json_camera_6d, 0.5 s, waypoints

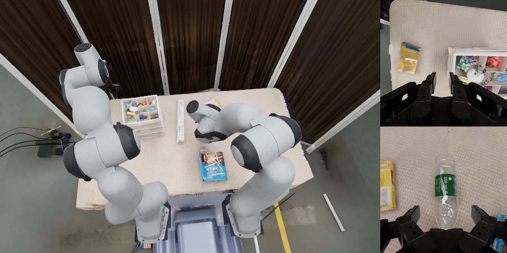R 138 -4 1262, 39 27 88, 43 79 -44, 85. L -424 -162 1122, 2 48 88, 98 -17 7, 24. Camera 1226, -2 -48 -88
{"right": {"position": [0.138, -0.004, 1.262], "rotation": [0.813, -0.551, -0.188, 0.434, 0.788, -0.436], "gripper": 0.085}, "left": {"position": [-0.424, -0.162, 1.122], "rotation": [-0.179, -0.863, 0.473, 0.984, -0.167, 0.068], "gripper": 0.024}}

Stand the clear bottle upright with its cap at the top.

{"right": {"position": [0.177, 0.021, 1.347], "rotation": [0.810, -0.555, -0.187, 0.438, 0.785, -0.438], "gripper": 0.085}, "left": {"position": [-0.424, -0.163, 1.122], "rotation": [-0.179, -0.863, 0.473, 0.984, -0.167, 0.068], "gripper": 0.024}}
